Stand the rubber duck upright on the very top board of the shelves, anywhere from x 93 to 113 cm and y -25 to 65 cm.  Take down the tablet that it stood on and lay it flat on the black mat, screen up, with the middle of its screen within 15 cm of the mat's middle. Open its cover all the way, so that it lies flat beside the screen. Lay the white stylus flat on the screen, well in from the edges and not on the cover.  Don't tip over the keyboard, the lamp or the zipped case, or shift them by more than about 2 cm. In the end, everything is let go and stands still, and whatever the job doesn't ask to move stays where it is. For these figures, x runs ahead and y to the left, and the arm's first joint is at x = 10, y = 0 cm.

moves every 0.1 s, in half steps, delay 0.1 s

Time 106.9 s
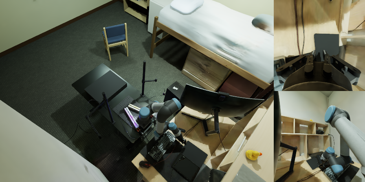C556 R633956376554573458551432447029

R494494499
R494496499
R494498499
R494500499
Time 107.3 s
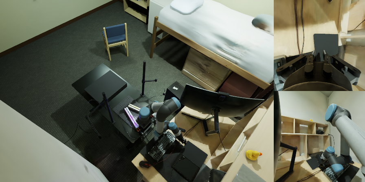C556 R633955376554573458551432447029

R496500499
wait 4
R502500498
R510500492
R520498484504500499500
R532496474509500498500
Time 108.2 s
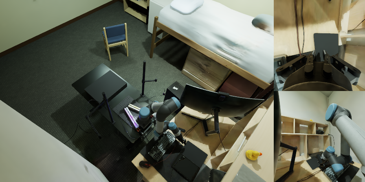C556 R633954376553573458551432447029

R545494465513500497500
R557488453515500495500
R570480442520500494500
R579470431522498493500
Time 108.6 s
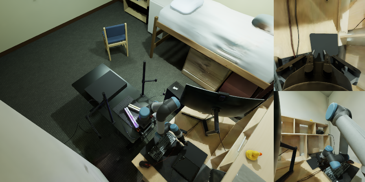C556 R637954372554575461550435444029

R588458425526498491500
R594444418529500490500
R597428415531500490500
R599410413533500489500
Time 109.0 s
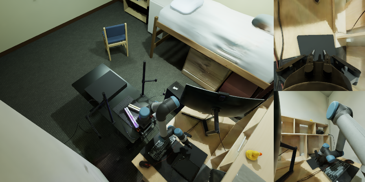C556 R647950363556577469549439437029

R599392413537502490500
R597372415539502488500
R591352420539502488500
R586332425541502489500
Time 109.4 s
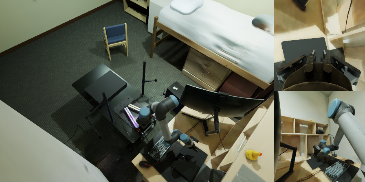C556 R659939353559578481546447429029

R578314433541504489500
R570296444541504489500
R561282456544504487500
R550272468544506487500
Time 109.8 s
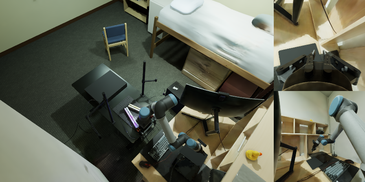C556 R669918344563578494543459420029

R539264480544506487500
R528258492541506489500
R520258504541506489500
R511260515539506490500
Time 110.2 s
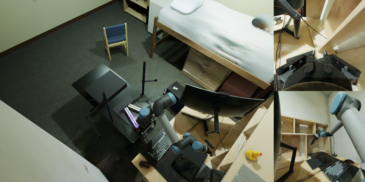C556 R674891341566575506539472412029

R503266525537506490500
R497276534535506491500
R491290539533506491500
R486306544530506492500
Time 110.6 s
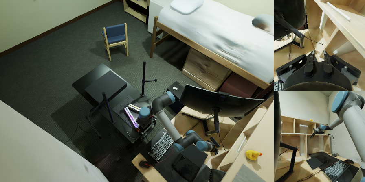C556 R675863343569570516536485408029

R484324544528506492500
R484346544524504493500
R485368540520504494500
R486396534515504495500
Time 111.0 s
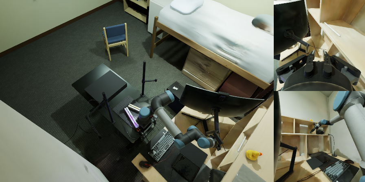C556 R673842348572566522534495406029

R491424525511502496500
R494450517507502497500
R496470509
R499482506
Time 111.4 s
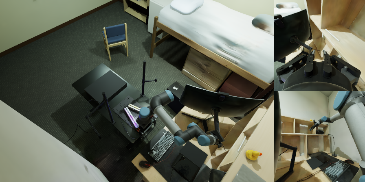C556 R672832352573564525533500405029

R500488502
R500492502
R500492500
R500494500
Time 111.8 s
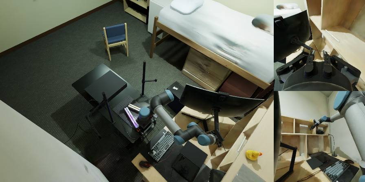C556 R672831352573563525532500405029

R500496500
hold
hold
hold
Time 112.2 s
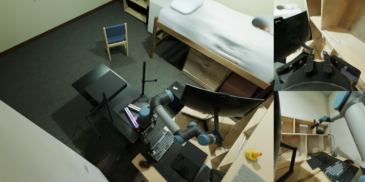C556 R672830352573563525532500405029

hold
R507500495
R526498485
R556496469
R590498452
R623504441502500498500
R651512435
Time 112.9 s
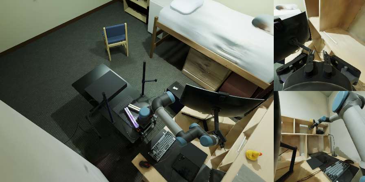C556 R677829349574563525532500405029

R669524439503498497500
R676536446
R673546458
R660552472501500496500
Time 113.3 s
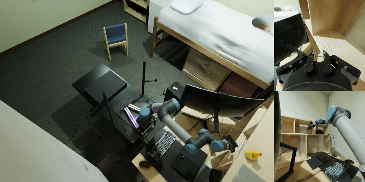C556 R696830341575562525532500405029

R637552483
R604546492
R570534497
R543526499
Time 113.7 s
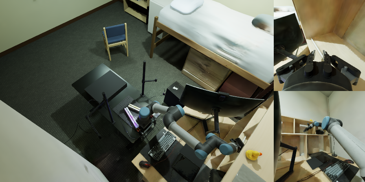C556 R712835338576560525532500405029

R524518501
R514514501
R510512502
R508512502
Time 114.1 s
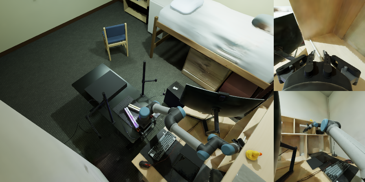C556 R716836338576560525532500405029

R506510501
R504508501
R502504500
hold
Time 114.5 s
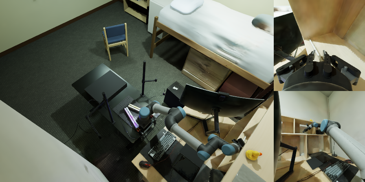C556 R716837338575560526532500405029

hold
R502502500500500500505
R503504503500500500505
R507508504500500500509
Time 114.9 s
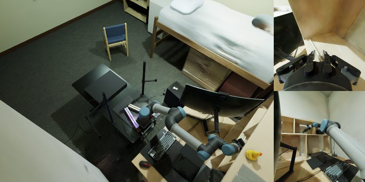C556 R717838338575560526532500405029

R509510504500500500509
R509512504502500500505
R510514502502500500505
R508514502
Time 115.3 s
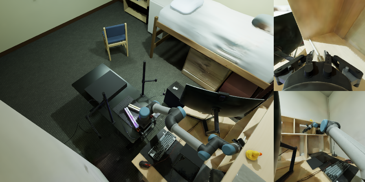C556 R718839338575560526532500405038

R508512502
R506512501
R504512501
R504512501
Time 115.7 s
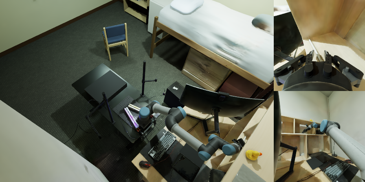C556 R719840338575560526532500405039

R503512503
R502510502
R502508502
R500504502
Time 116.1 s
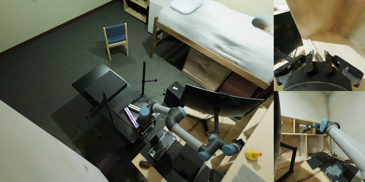C556 R719842338575560526532501405039

R500502502
hold
R497500503
R497502503
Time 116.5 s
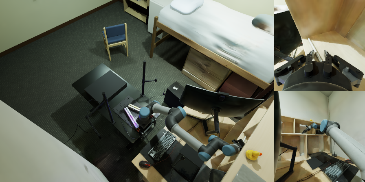C556 R719843338575560526532501405039

R497502503
R497504503
R497506503
R498504502
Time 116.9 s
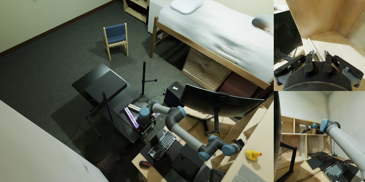C556 R719843339576560526532500405039

R498504502
R498504502
R498504502
R498504502
R498504502
R498504502
R498504502
R498504502
R498504502
R498504502
R498504502
R498504502
R498504502
hold
R498502502
hold
R498502502502500500461
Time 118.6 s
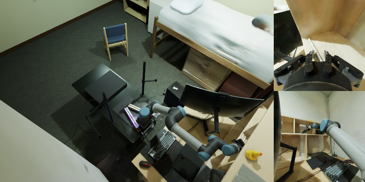C556 R719843339576560526532500405039

R498502502500500500461
R498502502500500500461
hold
R498500500502500502473
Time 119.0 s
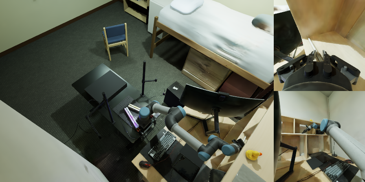C556 R719843339576560526532500405020

R496498499502500502486
R496498499502500502491
R496498499500500500491
R496498499500500500491
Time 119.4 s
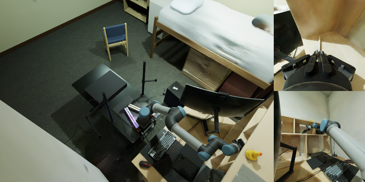C556 R719842339575560526532500405009

hold
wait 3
R496492499
R496488499
R490476498
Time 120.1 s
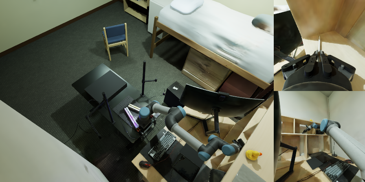C556 R719842339575560526533500405009

R487468495
R483462492
R480460489
R478462489
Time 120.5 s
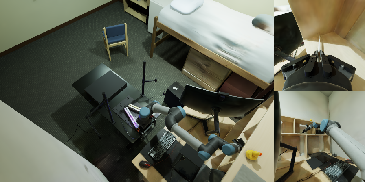C556 R718839339575560526533500405009

R484472490
R487482493
R493490494
R497496495
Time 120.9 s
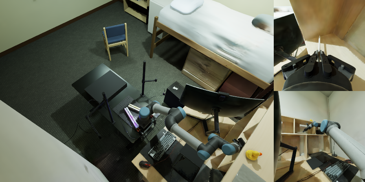C556 R716835338575560526533500405009

R499498496
R499500496
R499500496
hold
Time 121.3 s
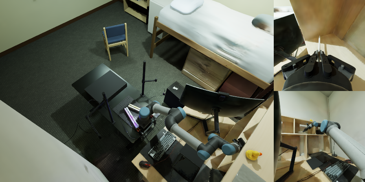C556 R715835338575560526532500405009

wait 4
R500500502
R493496503499504504491
R485492505499510506491
R474484509498518510491
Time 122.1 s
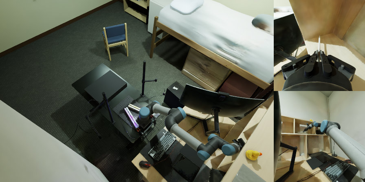C556 R715835337575561526532500405009

R460474516497528514491
R444468523497536516491
R428466529495544515491
R412464536495552515491
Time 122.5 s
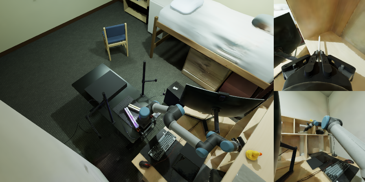C556 R711833338574565518522501402009

R396466543493558513491
R380470552494564511491
R366474559494568507491
R352482566493572503491
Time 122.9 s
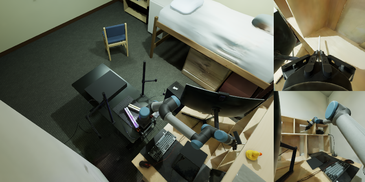C556 R699830342572570499499500400009

R341490570494574499491
R334498574493574494491
R332506576494572489491
R334512576493570486491
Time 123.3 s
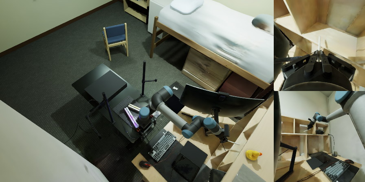C556 R681829349567570476469497405009

R341516574494564482491
R354520570494558482491
R370522562494550482491
R392520552495540485491
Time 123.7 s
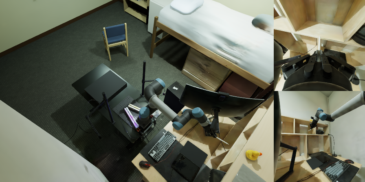C556 R662831357562565456444498417009

R422516540497530487491
R449508528498518491491
R471504518499510496491
R485500513498506498491
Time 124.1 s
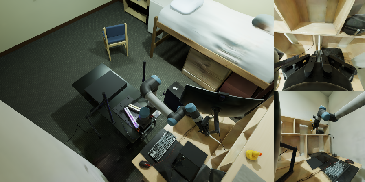C556 R651833362559561447433500426009

R492498508
R496498507
R499498506
R499498506
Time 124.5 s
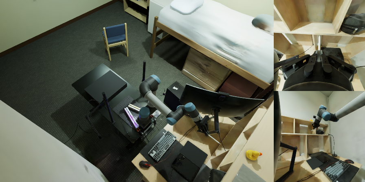C556 R650833363558561446432500427009

R499498504
hold
hold
hold
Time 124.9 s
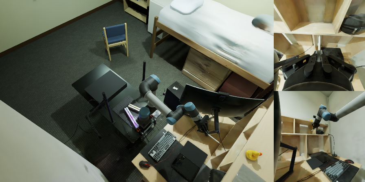C556 R650833363558560445431500427009

R504508493
R508530473
R516566444502498500491
R522612411
R525662378502496502491
R518708352
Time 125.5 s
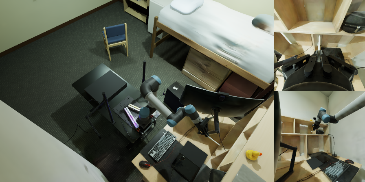C556 R651839358558560446432500427009

R512674380
R498702370502496502491
R482732367
R480690393
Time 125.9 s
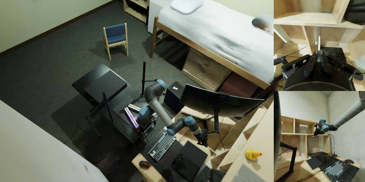C556 R653862343559561447433500426009

R465722390502496502491
R445746394502494500491
R451700417
R433724424
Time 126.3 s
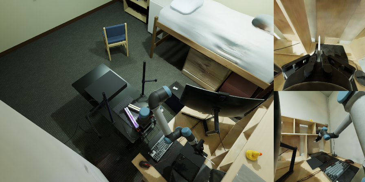C556 R650888329559561448434500425009

R418736437500496500491
R430688454
R416700463500496500491
R409698478500496498491
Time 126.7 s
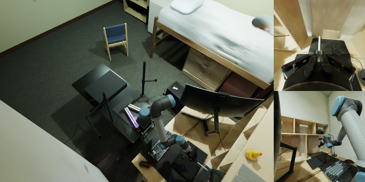C556 R642913321560561449436500423009

R400700490
R399692502498496498491
R405668514
R420636517
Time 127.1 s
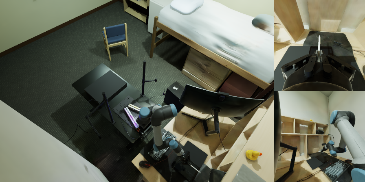C556 R631937320562561450437500422009

R441598518
R461562512
R476538507
R485520503
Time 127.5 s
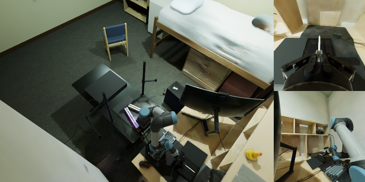C556 R624949322562560450437500422009

R492512500
R494508499
R496506499
R497506497
